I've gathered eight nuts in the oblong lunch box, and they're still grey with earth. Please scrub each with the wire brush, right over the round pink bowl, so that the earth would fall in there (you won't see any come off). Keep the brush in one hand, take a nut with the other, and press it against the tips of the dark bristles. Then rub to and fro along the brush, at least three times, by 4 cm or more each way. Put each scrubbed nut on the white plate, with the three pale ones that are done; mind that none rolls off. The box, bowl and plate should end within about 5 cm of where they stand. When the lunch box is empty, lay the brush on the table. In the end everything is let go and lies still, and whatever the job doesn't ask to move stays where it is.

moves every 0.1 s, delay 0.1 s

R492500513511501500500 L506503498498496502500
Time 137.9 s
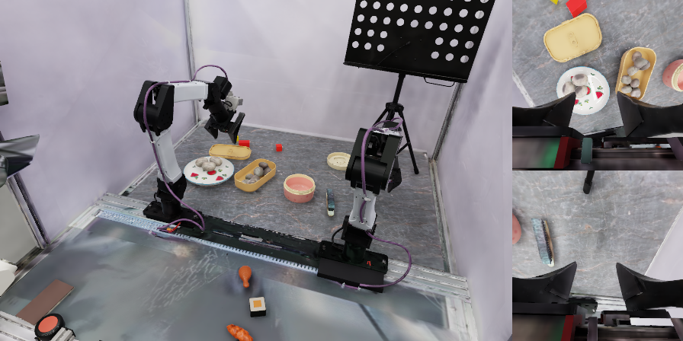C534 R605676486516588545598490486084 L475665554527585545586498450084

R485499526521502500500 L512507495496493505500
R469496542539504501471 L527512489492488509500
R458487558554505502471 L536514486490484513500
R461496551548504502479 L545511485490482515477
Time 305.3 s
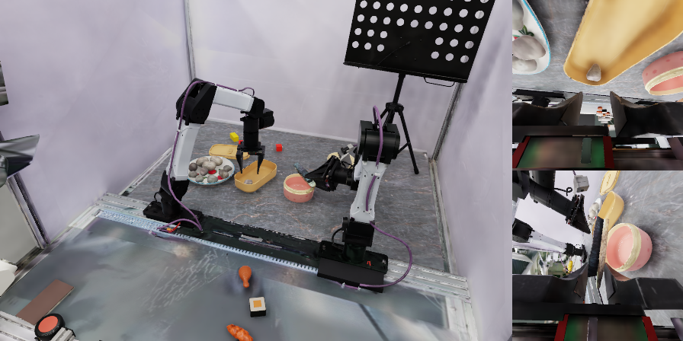C534 R550677501421521558539590520032 L497684522498599483600501494055

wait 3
L502502505504507495500
L504504509508513491500
L506505513514524484485
L506504515518532478485
L505499514521536475490
L508493515522537473500
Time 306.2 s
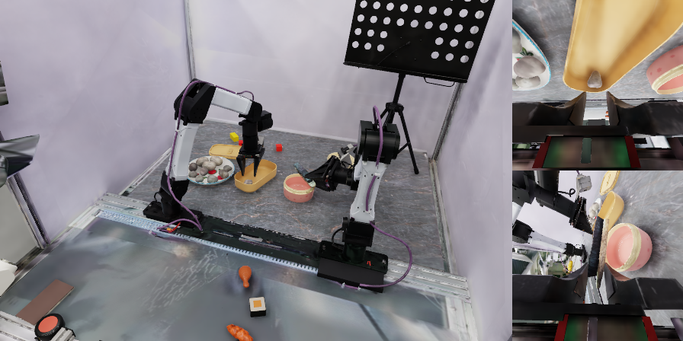C534 R550677501421521558539590520032 L497688523510599493594489469040

L503496508516527480500
L498502500509517487500
L498503498505510493500
L500501499503506494500
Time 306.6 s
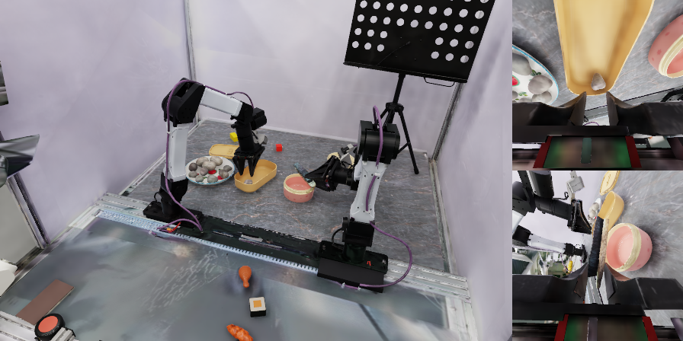C534 R550677501421521558539590520032 L495689523517598496587483454040

L504496502504505494500
L505495502504504494500
L504495501504503495500
L504495501503503495500
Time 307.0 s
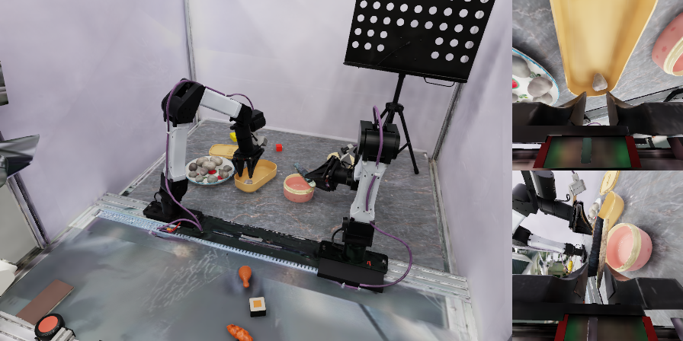C534 R550677501421521558539590520032 L495689523518598497586482452040

L504495501503502495500
L503496501502502496500
L502498500
hold
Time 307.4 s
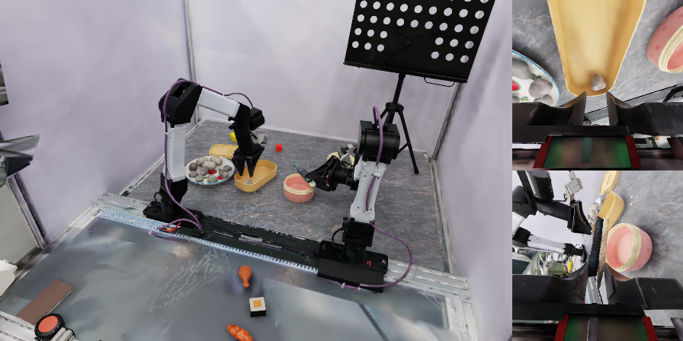C534 R550677501421521558539590520032 L496687523523597499584480450040

hold
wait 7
L503508500500499500500
L506514501501499499500
L507520501
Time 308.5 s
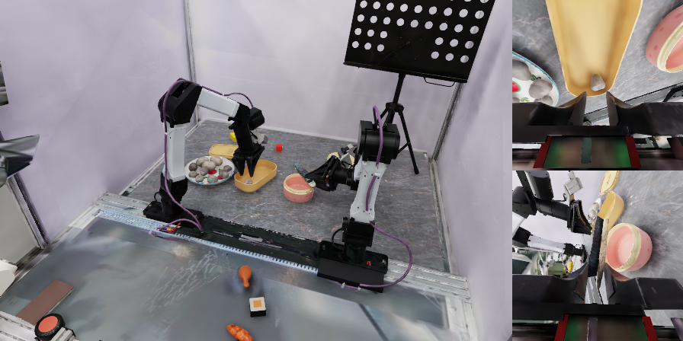C534 R550677501421521558539590520032 L496688523523597499584479450040

L509524500
L508526498500499501500
L505528496498499502500
L504522495
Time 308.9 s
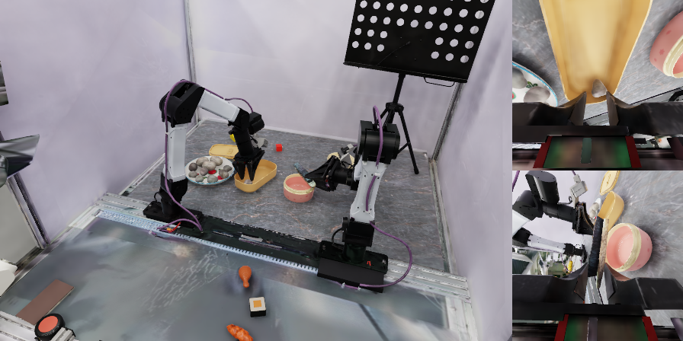C534 R550677501421521558539590520032 L497694523525597499584478449040

L503516497
L502510499
L502508500
L501508499
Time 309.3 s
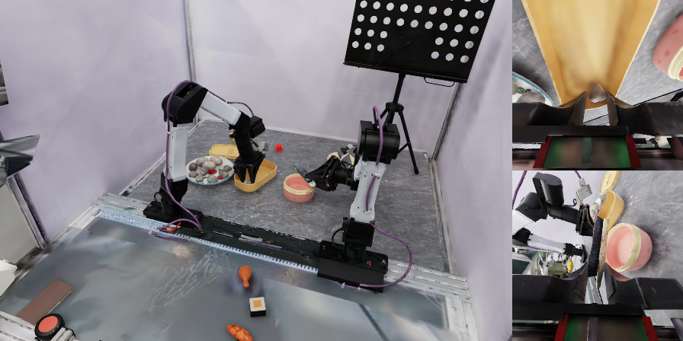C534 R550677501421521558539590520032 L497696522525597499583478450040

L501508499500499503500
L500507499
L500505500
L500501501
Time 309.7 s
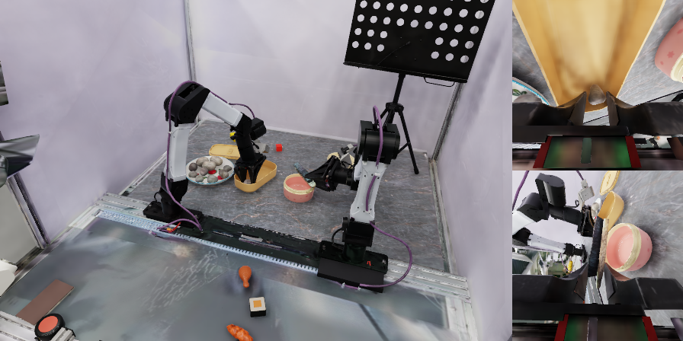C534 R550677501421521558539590520032 L498698522523597498584479450040

hold
hold
hold
L500499500500500500460
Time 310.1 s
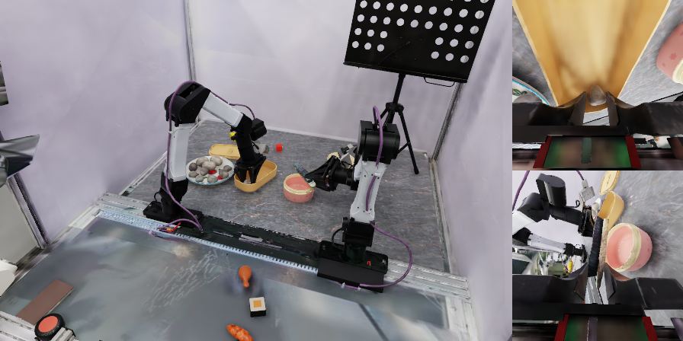C534 R550677501421521558539590520032 L498698522522597499585480450040

L500499500500500500460
L500499501500500500468
L500499500500500500468
L500499500500500500468
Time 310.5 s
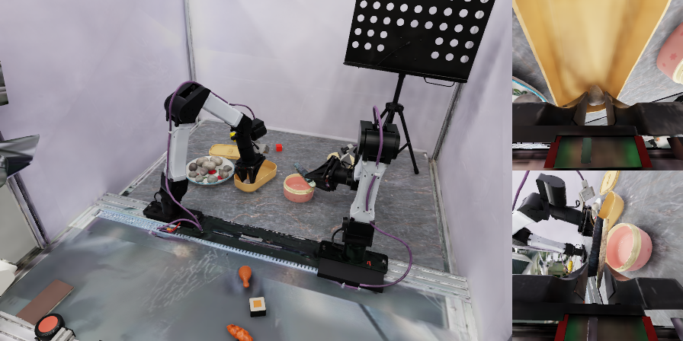C534 R550677501421521558539590520032 L498698522522597499585480450034

L495488499499501501490
L489476497497501503490
L488462500499500501490
L490450504502500499490
L496430517516496489490
L500415529528491481490
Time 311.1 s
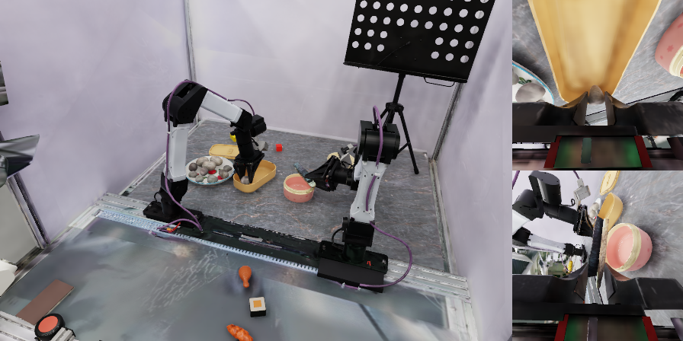C534 R550677501421521558539590520032 L496689522521598499585481451034

L523403536540484472490
L544400539545478466490
L568416533543477465490
L584430526540477465490
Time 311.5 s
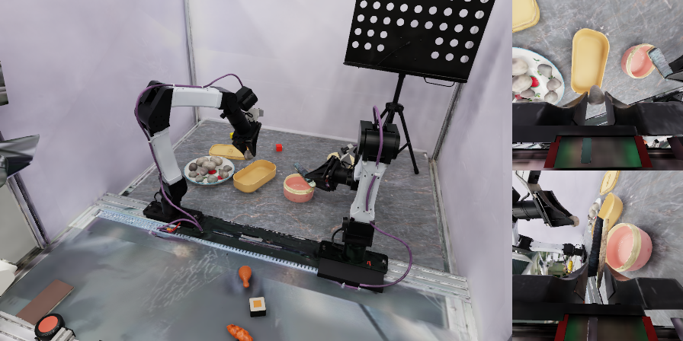C534 R550677501421521558539590520032 L505661529544580539585476453034

L584442521535478468490
L580445520534477469490
L570462515530479473490
L565472509528481474490
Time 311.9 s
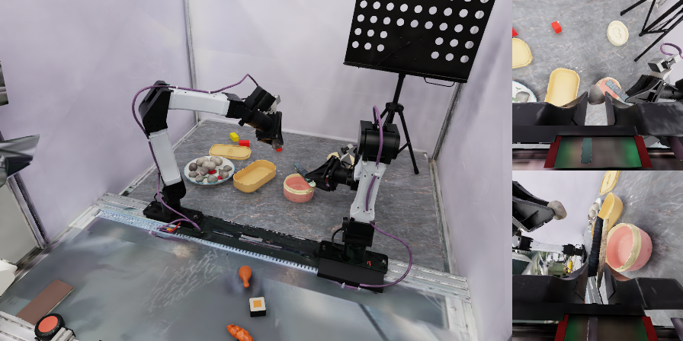C534 R550677501421521558539590520032 L530653528553554565584472454034

L550498498521488484490
L535523489514494493490
L517522494508496498490
L506508502506496497490
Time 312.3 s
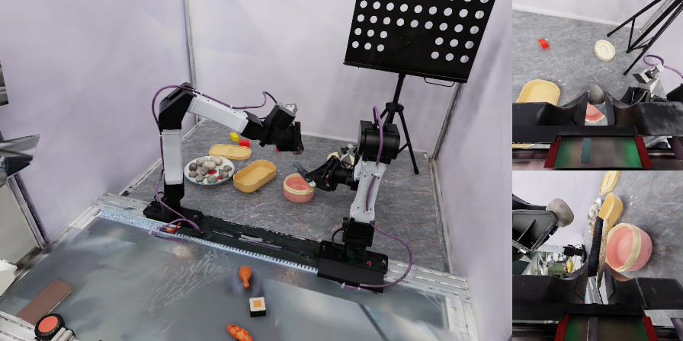C534 R550677501421521558539590520032 L543661523554542573584474453034

L502490508505496494490
L501483510505496493490
L500486508504496495490
L499488507504497496490
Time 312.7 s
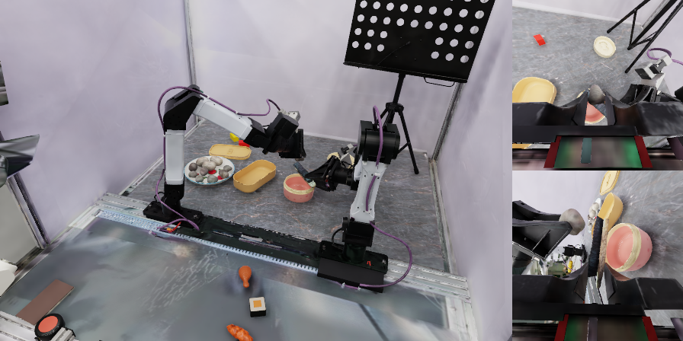C534 R550677501421521558539590520032 L544661523554539575584473453034

L499490506503497497490
L499492504502499498490
L499494503
L499495502
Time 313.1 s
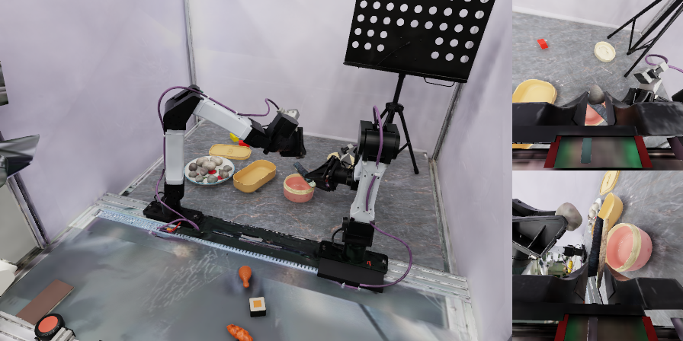C534 R550677501421521558539590520032 L544659524553536577585472454034

L498496501
L498497501
L498497501
L499498501
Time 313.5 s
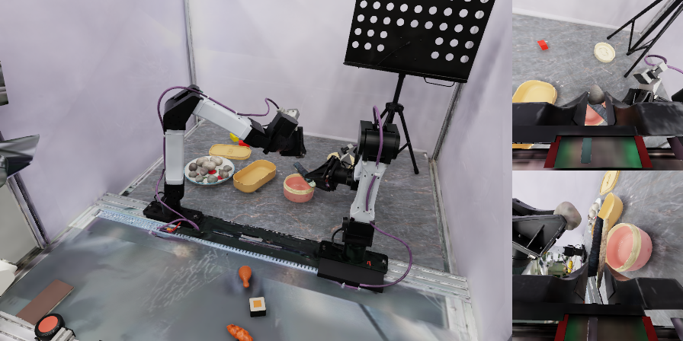C534 R550677501421521558539590520032 L544659524553536577585472454034

hold
hold
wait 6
L498505487500502499490
L496509475500503498490
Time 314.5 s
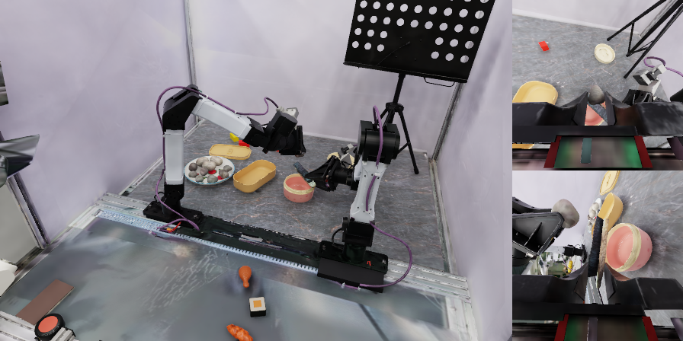C534 R550677501421521558539590520032 L544658524553535577585472455034

L499515467500505498490
L506513464500507496490
L510510474500505495490
L509510485500502497490
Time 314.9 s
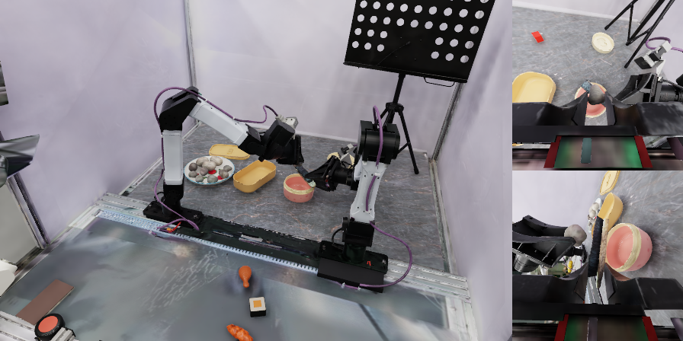C534 R550677501421521558539590520032 L542665515558537573582475448034

L508506493
L506506495
L506507496
L505507496
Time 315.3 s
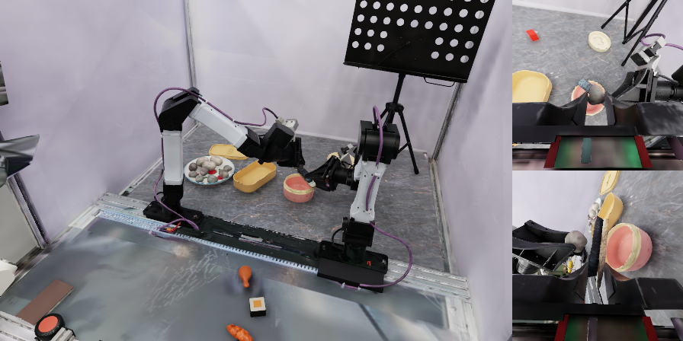C534 R550677501421521558539590520032 L543664514559536572581473448034

L505507496
L505508496
L504507497
L503506498
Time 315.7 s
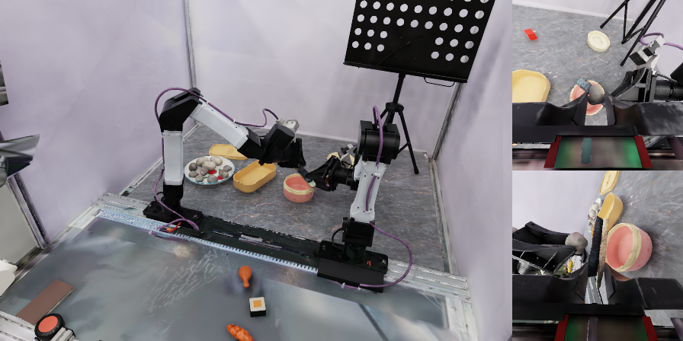C534 R550677501421521558539590520032 L544666513559536572581473447034

hold
hold
L500498501
hold
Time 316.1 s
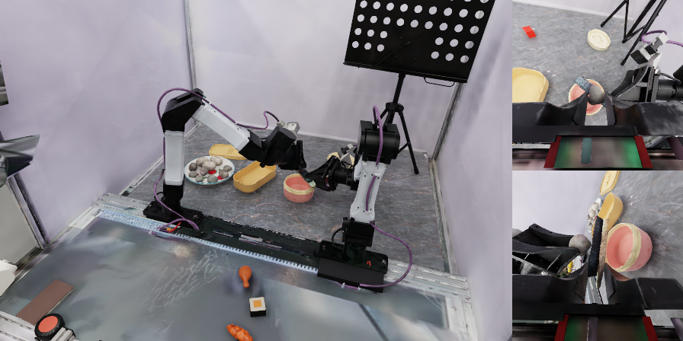C534 R550677501421521558539590520032 L544666513558536573581473448034

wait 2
R500495502506499498490
R500490505513498497490
R499493502510497498490 L497499509500498500490
R498497498505497499490 L494500519500496500490
R497499495502496501490 L486502535499492501490
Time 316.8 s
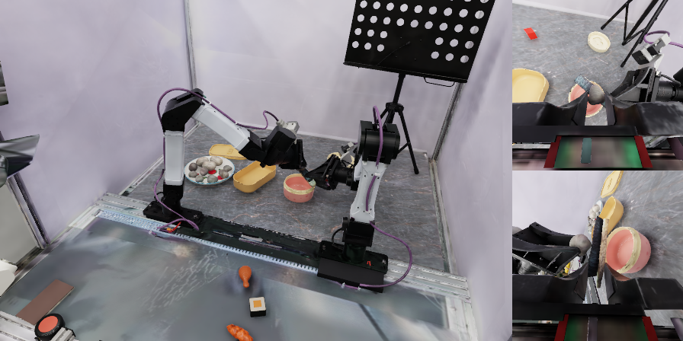C534 R550676502421519559540588525032 L544665514558534574581472449034

R496500493500495501490 L479503551499488501490
R497499495501496501490 L483503541499490501490
R498498497501497501490 L490503519500496502490
R499498500 L507504475500507502490
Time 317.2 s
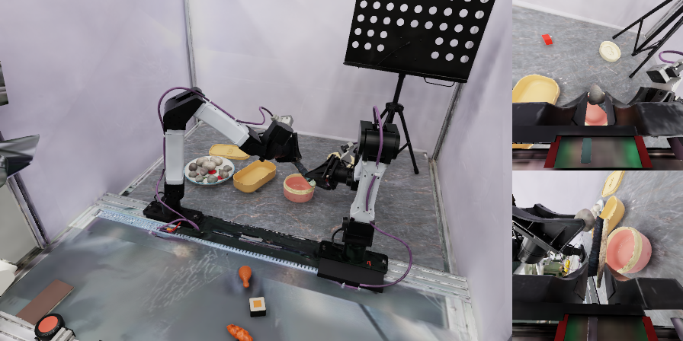C534 R550676502420519557539588526032 L540665527549534580586470459034

R500498502502500500490 L518504446500515502490
R501498503 L519504441499517502490
R501497504502501500490 L517505445499517502490
R500498502501500500490 L503505487498506502490
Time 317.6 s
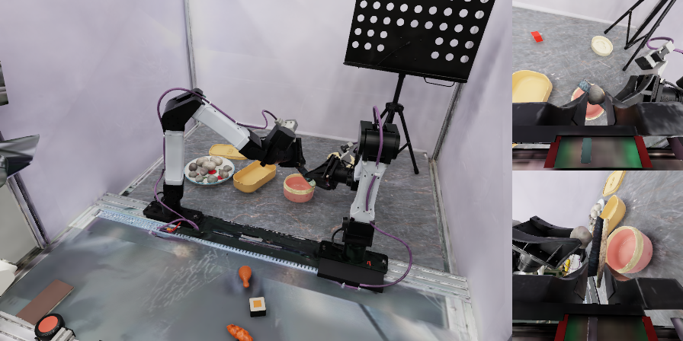C534 R550676502420518557540588527032 L545665512559533574581472448033

R499499499500498501490 L491505524498496502490
R498501497498498501490 L482505549498489502490
R497501495498496502490 L474505564499485502490
R497500496499497502490 L481505543499490503490
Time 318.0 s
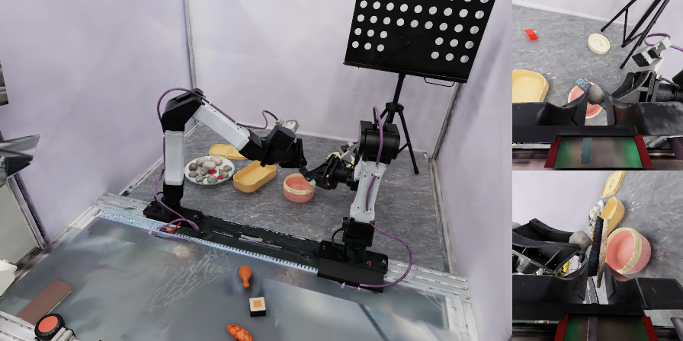C534 R550676502421519558540588527032 L543665521554534577584470454033

R498498499500498501490 L491505515499497503490
R500499501 L507506473499508503490
R501499503500501500490 L517505445499515503490
R501498504 L518505440499517503490
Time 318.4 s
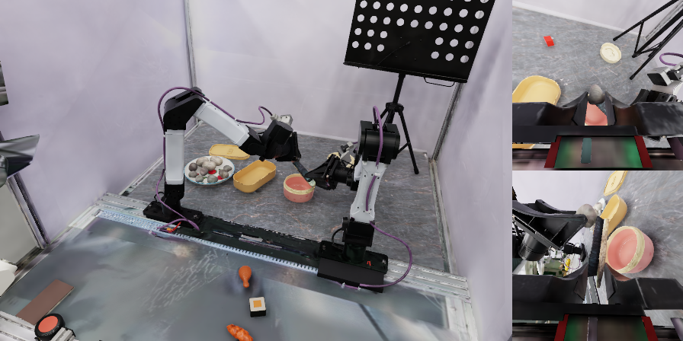C534 R550676501420518557539588527032 L542664522552533579585471456033

R501497505501502500490 L516506444499516503490
R500498503501500500490 L501506489498505503490
R499499500499499501490 L489506528499495503490
R498501498 L479506554499488503490
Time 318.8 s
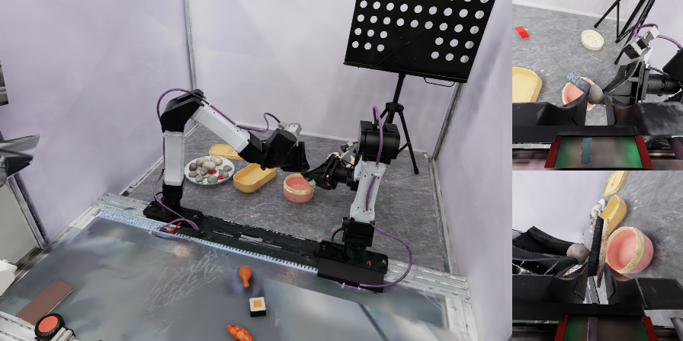C534 R550676502420518557540587528032 L546665510561533572579470447033

R497501495497497502490 L473506566499484503490
R498499497498497502490 L480506542499490504490
R498498499499498501490 L491507514499498504490
R500499502500500501490 L507506472499508504490
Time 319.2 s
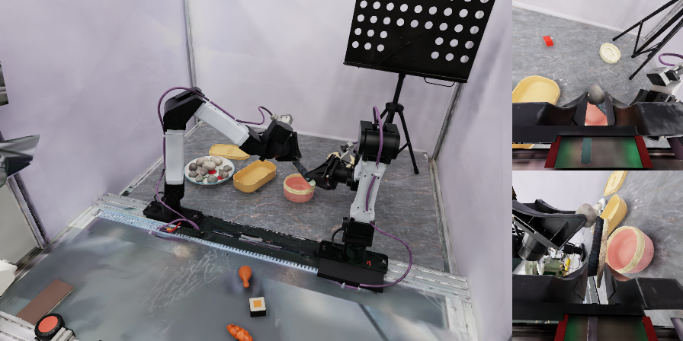C534 R550676501419518556539588528032 L540665527549534580586470460033

R501499504500501500490 L517506445499515503490
R501498505500502500490 L518505440499517503490
R502497506 L516506444498517503490
R500498503 L502507488498506503490
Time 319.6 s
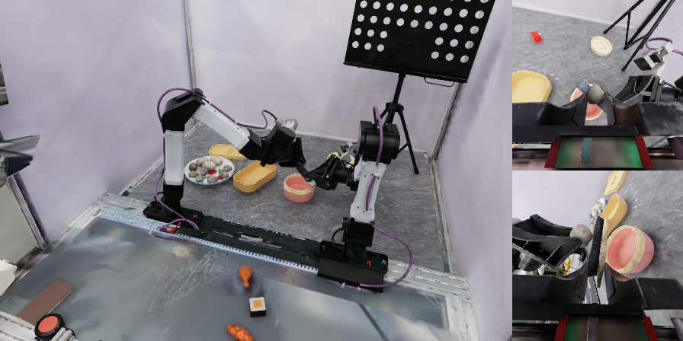C534 R550676501419518557539588528032 L546664511560533573580471447033

R499499500499499501490 L490506526498495503490
R499500499 L479506553499488503490
R497500497498497502490 L473506564499484503490
R498499498498498502490 L481506541499490503490
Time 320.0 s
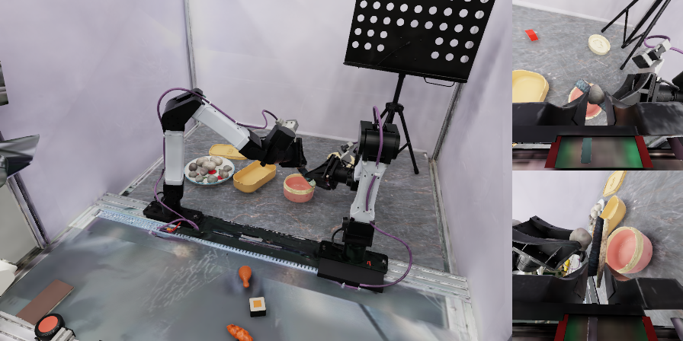C534 R550676501420518557540588528032 L543664521554533577584470455033

R499498500499499502490 L491506514499497504490
R500498502 L506506473499508504490
R501498504500501501490 L516506447500515504490
R501498505 L518505441500517503490
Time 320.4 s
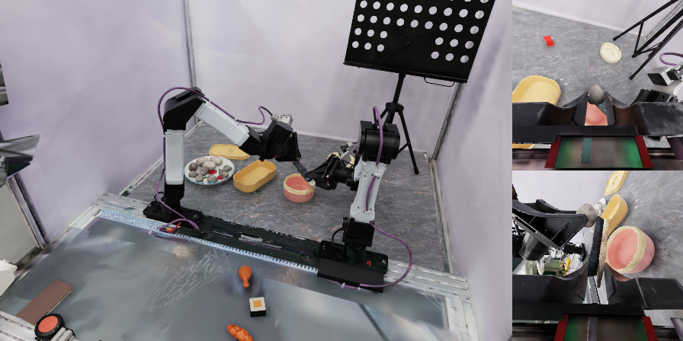C534 R550675501419518556539588528032 L541664522552533579585471456033

R501497505501502500490 L516506444499516503490
R500498503500500501490 L503507487498506503490
R499500500498499501490 L490507525498496502490
R498501498497498502490 L481506551498489502490
